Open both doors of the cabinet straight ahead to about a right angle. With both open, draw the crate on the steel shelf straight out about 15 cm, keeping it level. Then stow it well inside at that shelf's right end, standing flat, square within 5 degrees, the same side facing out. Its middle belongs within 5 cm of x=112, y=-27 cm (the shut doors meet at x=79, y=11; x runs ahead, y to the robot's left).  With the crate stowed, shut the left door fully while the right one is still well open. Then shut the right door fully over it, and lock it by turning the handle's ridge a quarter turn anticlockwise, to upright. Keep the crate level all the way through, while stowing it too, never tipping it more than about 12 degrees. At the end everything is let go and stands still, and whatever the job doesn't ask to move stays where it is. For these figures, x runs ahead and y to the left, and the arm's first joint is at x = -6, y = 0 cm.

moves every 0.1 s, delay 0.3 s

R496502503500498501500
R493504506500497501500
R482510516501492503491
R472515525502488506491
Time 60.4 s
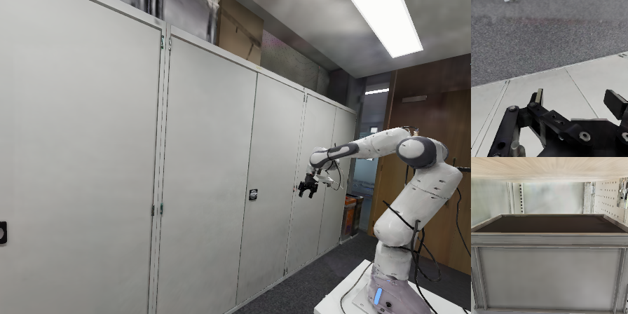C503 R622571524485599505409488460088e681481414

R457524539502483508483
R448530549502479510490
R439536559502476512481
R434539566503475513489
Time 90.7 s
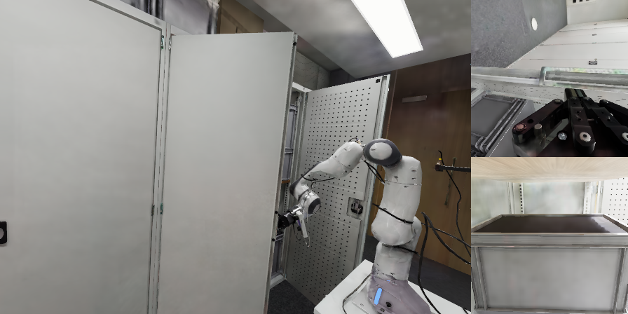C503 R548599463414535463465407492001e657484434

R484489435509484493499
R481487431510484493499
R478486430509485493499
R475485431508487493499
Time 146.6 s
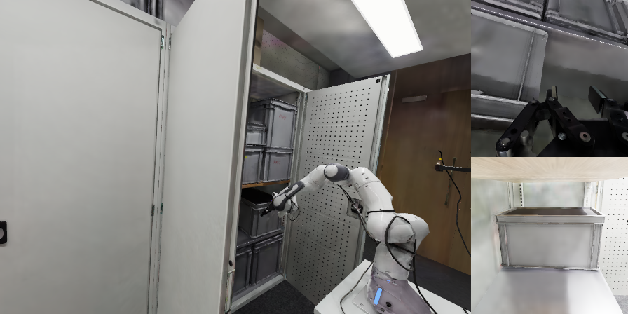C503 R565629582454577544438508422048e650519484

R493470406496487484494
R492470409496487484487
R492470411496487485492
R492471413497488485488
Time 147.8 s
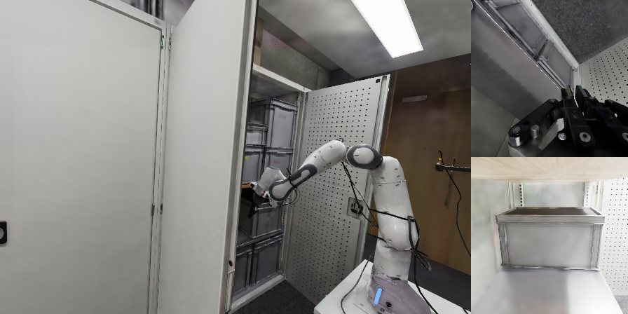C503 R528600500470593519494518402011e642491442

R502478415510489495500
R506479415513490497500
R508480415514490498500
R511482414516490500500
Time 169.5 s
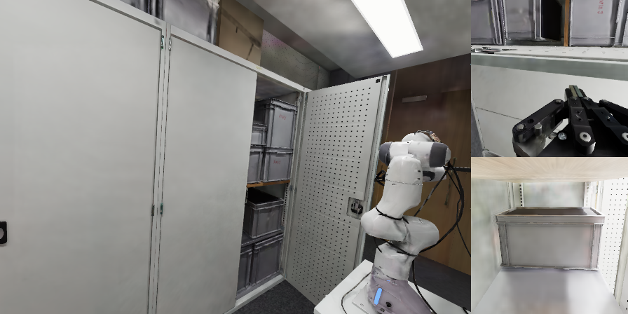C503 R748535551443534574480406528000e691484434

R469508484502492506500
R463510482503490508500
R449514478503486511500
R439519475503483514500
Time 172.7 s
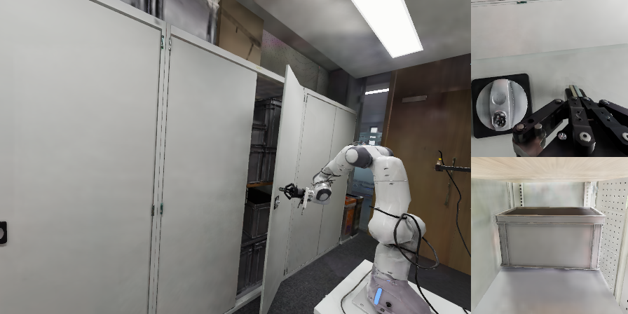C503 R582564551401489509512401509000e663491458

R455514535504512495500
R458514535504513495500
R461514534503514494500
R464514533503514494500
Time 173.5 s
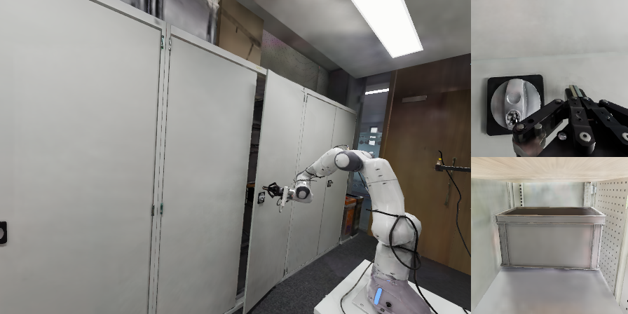C503 R556569570404494529508400503000e652498464

R477512526502511495500
R479512524502510495500
R482512522501510495500
R484512520501509495500
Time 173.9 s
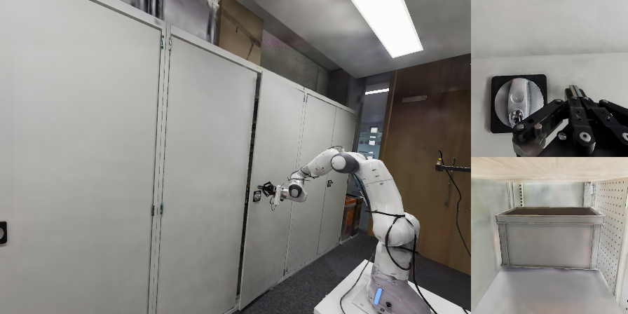C503 R549570577408496539505400502000e647501466

R486510517501507495500
R488509515501506495500
R491508511501504496500
R494508507501503496500
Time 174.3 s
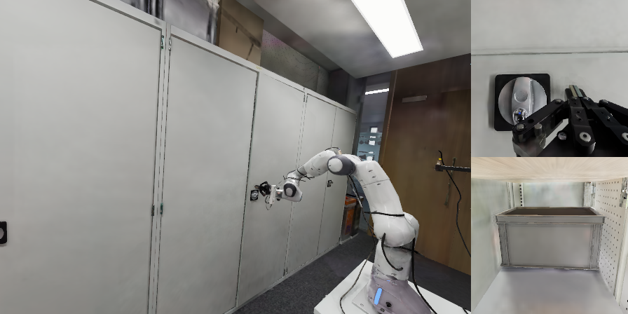C503 R544571583411498546503400501000e644504468

R497508504501503497500
R498508502501503497500
R498508501501503497500
R498507500501502496500
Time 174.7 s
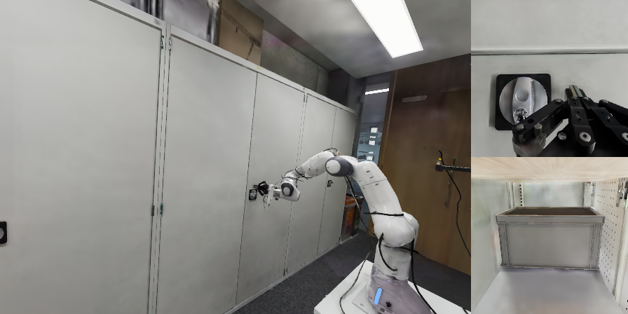C503 R542572586412498547503400501000e642506469

R498506500500502497500
R498503500
hold
hold
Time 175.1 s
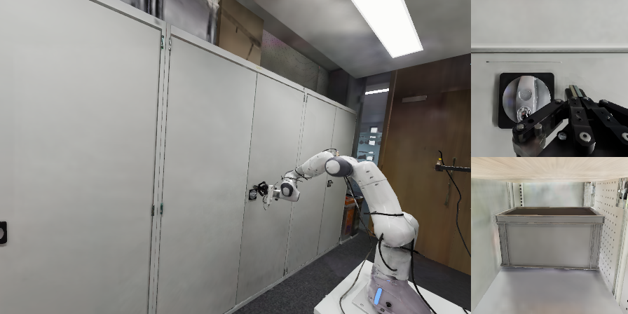C503 R542573586413499549501400500000e642507470

hold
hold
R506500497
R512500494
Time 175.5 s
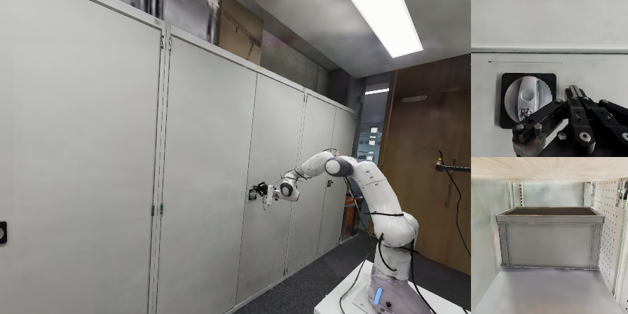C503 R542574586413500549500400500000e641507469

R522507489500500500514
R531513485500500500508
R532524485500500501525
R530529486500499502516
R524533488501499502532
R519535491501498503524
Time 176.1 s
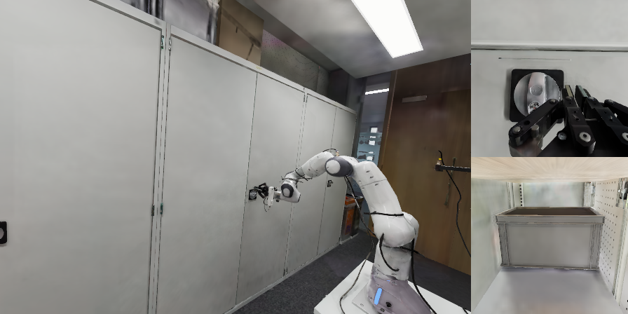C503 R545578586414502550498400501011e642507470

R506526497501498503517
R495516502501498503508
R490504505501499503500
R487496506501499503500
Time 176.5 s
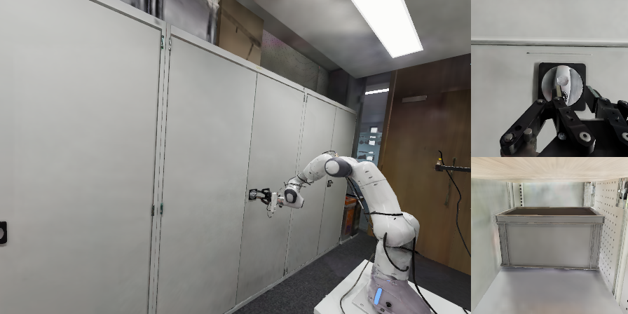C503 R550588584414503550497400501042e643508472

R488495506501499503500
R489496505
R492498505
R493499505
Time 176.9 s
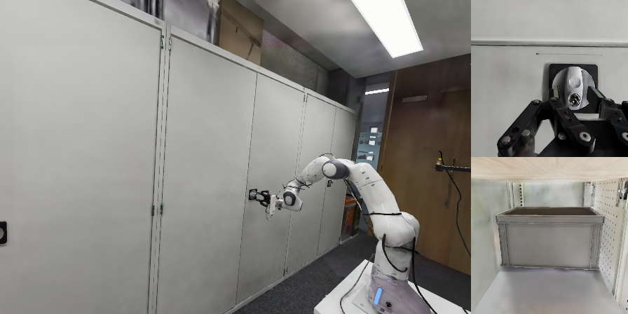C503 R548592585414502550498400501046e641511474

R496500503
R498500502
hold
hold
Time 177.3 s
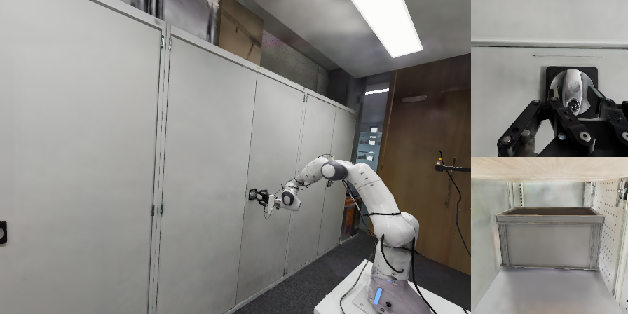C503 R546591586413501550499400499046e640513475

R500500500499499501460
R501500500499499501460
R501500500499499501460
R501501500499499500466
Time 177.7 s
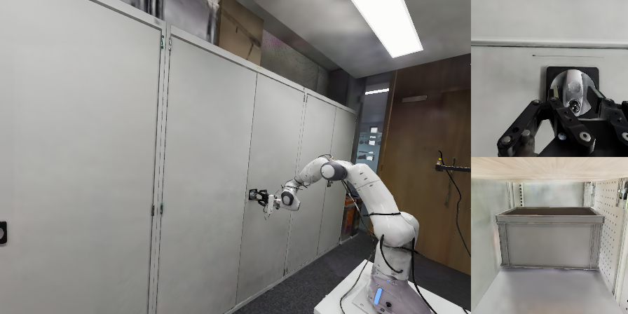C503 R545591587413501550499400499045e640513475

R501504500499500500472
R501503500499500500472
R501503500499500500472
R501503500
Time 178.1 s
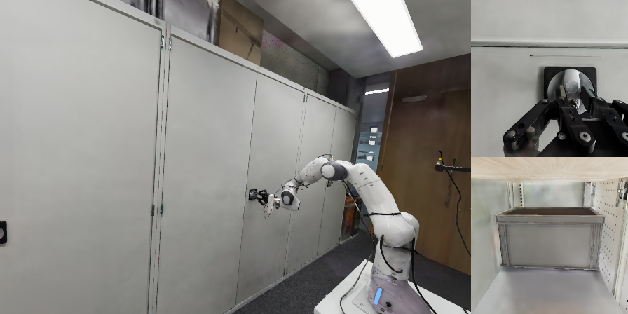C503 R545590587413500550500400499028e640513475

R501503500
R501503500
R501503500
R501503500500500499490
R501503500
R501504500503499495490
R501504500506499491490
R501504500512498482490
R501505500518497474490
R501505500523497466490
R501506500525497463490
R501506500526497461490
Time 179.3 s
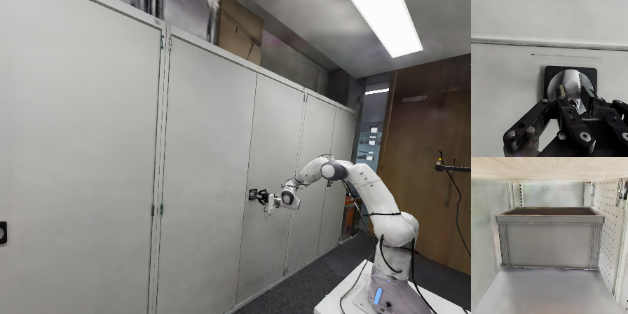C503 R545590587413503548494400495028e640512474

R501506501527497460490
R501507501526497460490
R502507501526497460490
R502507502526497460490
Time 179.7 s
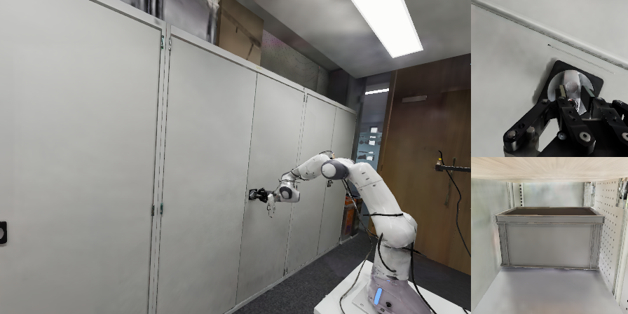C503 R545590587415521548463411474028e637510470

R502507502525497460490
R502507502525497460490
R502507503525497460490
R502507503523498462490
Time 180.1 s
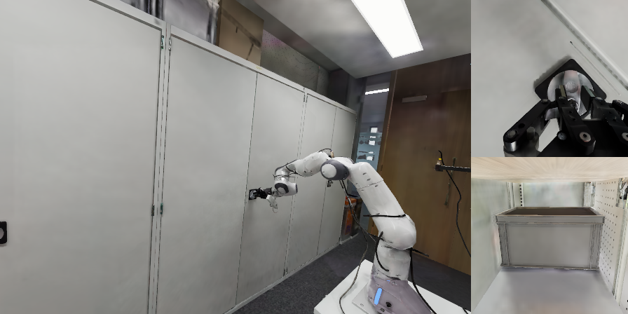C503 R545591587426540554435439455028e632509465

R502507503522498464490
R502507503517498471490
R502507503514498478490
R502507503509498486490
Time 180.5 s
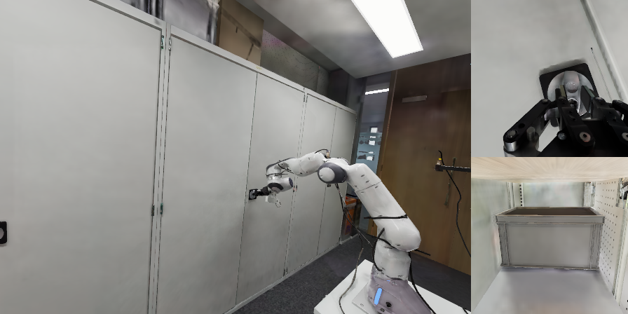C503 R546591587442552563420477445028e625512461

R502507503505498491490
R502507503503498494490
R502507503502498495490
R502507503502498496490
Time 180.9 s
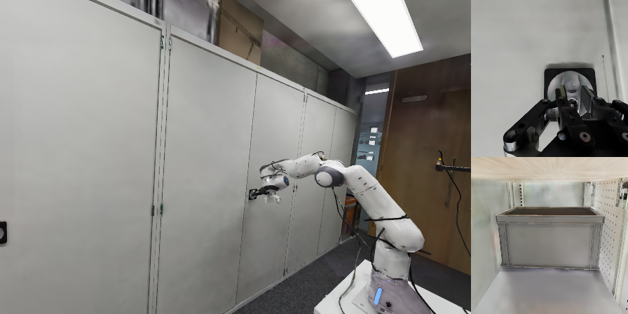C503 R546591587452554569418500443028e620515459

R502507503502498497490
R502507503502498497518
R502507503502498497518
R502507503501498497518
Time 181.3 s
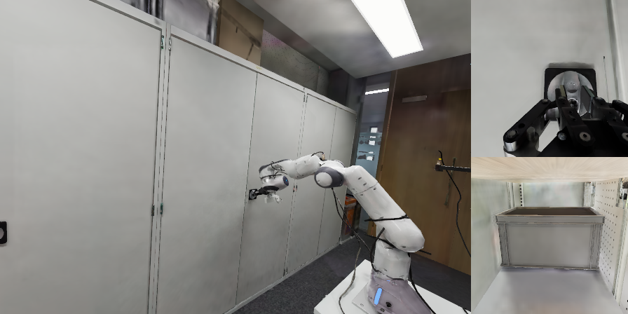C503 R546591587453554570418502443028e620516458

R501504502501498497512
R498498501
R497493500
R498492500
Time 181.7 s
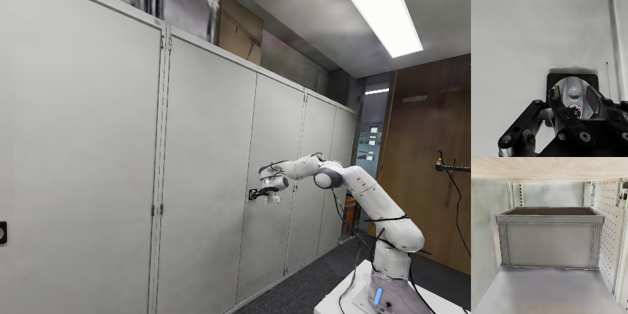C503 R547594587454555570418503443045e619517459

R499494499
R499494499
R499494499
R499494499
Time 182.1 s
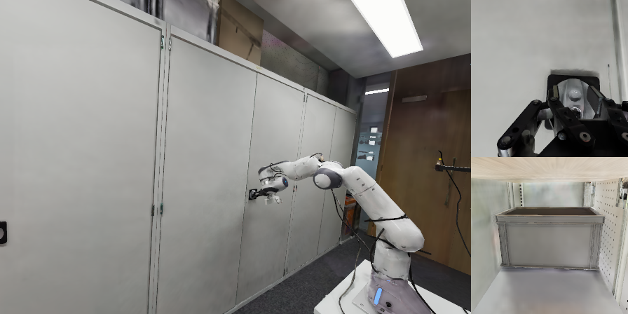C503 R547594588454555570419505442046e619518459

R499495499
R502495495
R505495492
R513492481500500501513
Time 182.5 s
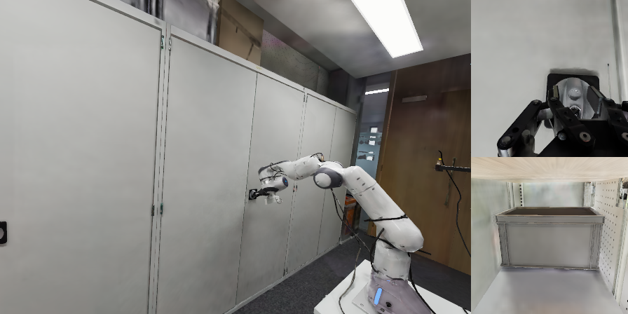C503 R546593588454555569419505442046e620517460

R521491471500500501513
R531490455499499500525
R538490444498499500516
R540490442497499501524
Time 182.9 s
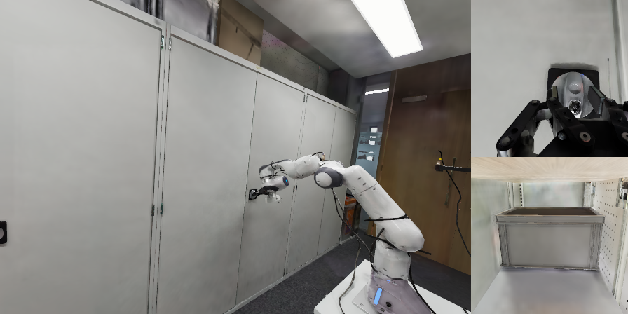C503 R547590587454554571418506443054e620515458

R540491443497498502516
R533495453497498502511
R527499463497498502500
R518502475497498502500
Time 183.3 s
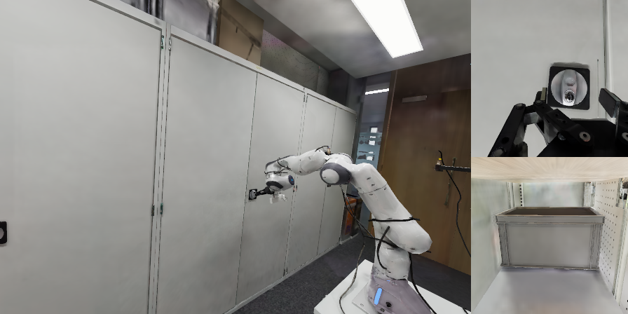C503 R555586576456554572418508444081e622507447

R512504484498498503500
R508504490499499503500
R506503492
R505502493
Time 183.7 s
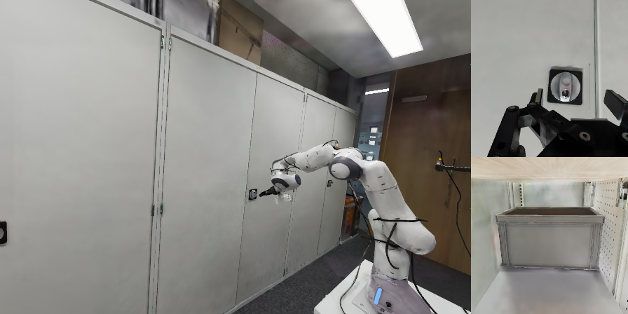C503 R560584568455555571418507443088e626500440

R504502493
R504501495
R504500496
R502499498
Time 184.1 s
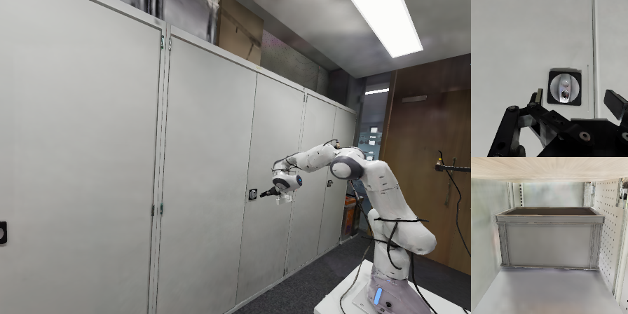C503 R561584566454555570418506442088e627499439

R501498499
hold
hold
hold
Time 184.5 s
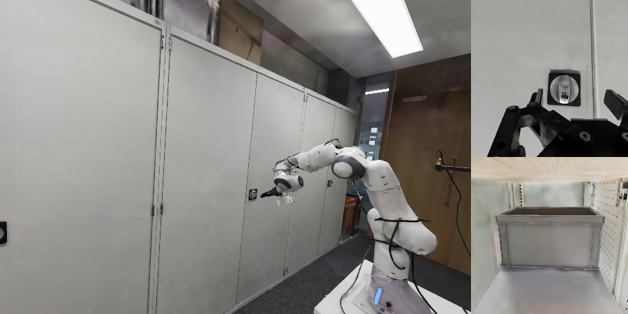C503 R562585565453554570419505442088e628498438

hold
hold
hold
hold
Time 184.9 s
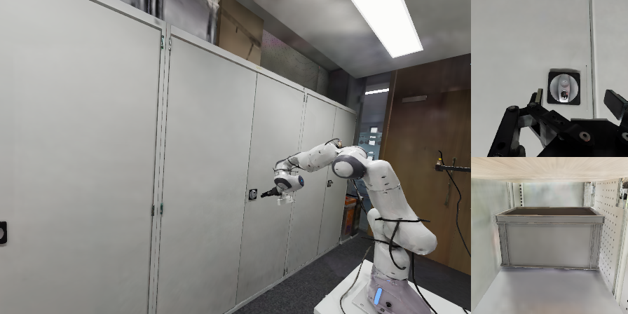C503 R562584565453554570419504442088e628498438

hold
hold
hold
hold
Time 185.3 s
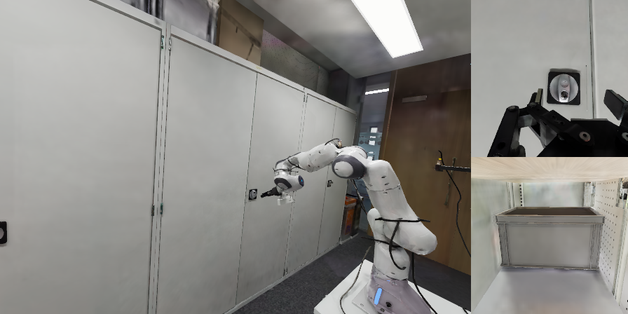C503 R562584565453554570419504442088e628498438

hold
hold
hold
hold
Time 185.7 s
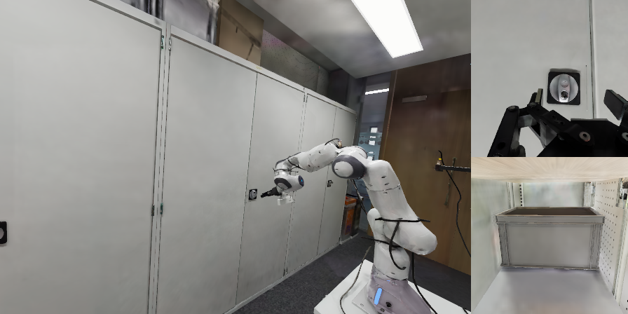C503 R562584565453554570419504442088e628498438

hold
hold
hold
hold
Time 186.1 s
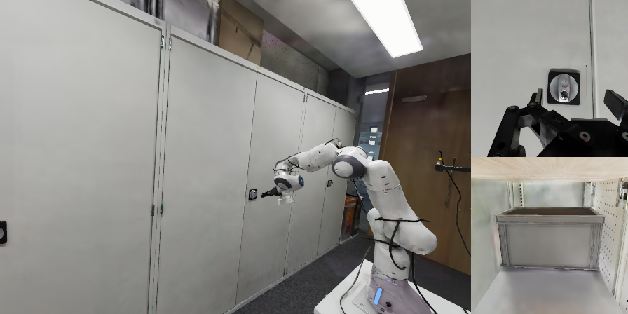C503 R562584565453554570419504442088e628498438

done
